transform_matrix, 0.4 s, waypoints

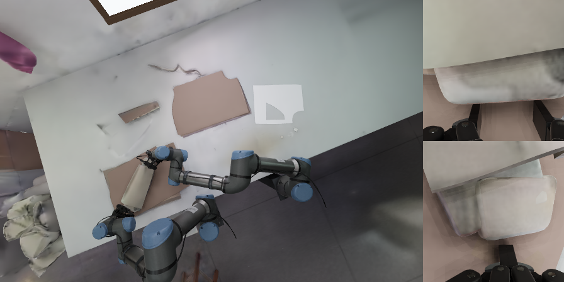R 553 520 24, 8 49 -87, 77 52 37, 0. L 255 806 27, 0 0 -100, -75 -66 0, 48. Camera 409 122 1238, 8 -3 -100, -37 -93 0
right matrix: -0.634 0.768 0.083 0.553 0.696 0.522 0.493 0.520 0.336 0.370 -0.866 0.024; gripper: 0.000
left matrix: 0.657 -0.754 -0.003 0.255 -0.754 -0.657 -0.001 0.806 -0.001 0.003 -1.000 0.027; gripper: 0.048

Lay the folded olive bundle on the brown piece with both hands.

right matrix: -0.638 0.766 0.080 0.551 0.693 0.526 0.493 0.522 0.335 0.370 -0.866 0.025
left matrix: 0.659 -0.752 0.002 0.260 -0.752 -0.659 0.002 0.801 0.000 -0.003 -1.000 0.028
